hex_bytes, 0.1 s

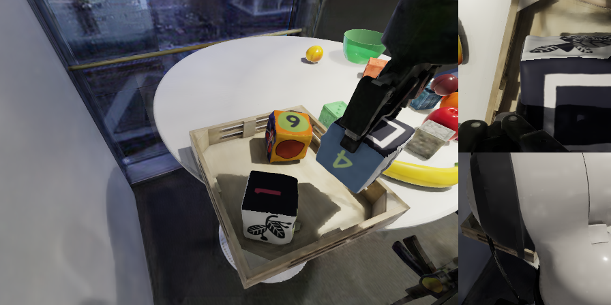R 187 200 224, -1 100 1, -81 0 -58, 74. Camera 358, 1 73 69, 100 -1 0

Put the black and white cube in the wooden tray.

8037FF87E8008008009DC
